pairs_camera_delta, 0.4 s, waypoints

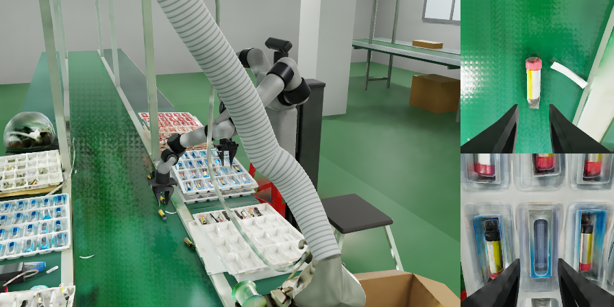R -15 44 2059, 4 99 16, -96 9 -28, 34. L -268 195 1806, -5 95 31, 90 -9 42, 27. Camera 864, 0 -94 -34

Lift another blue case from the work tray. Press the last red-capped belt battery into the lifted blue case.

R: position x=-1 y=+1 z=-2 rotation rx=-0.3 ry=-0.4 rz=-0.1 grip=+1 | L: position x=-3 y=-2 z=-1 rotation rx=+0.2 ry=-0.2 rz=+0.6 grip=-1
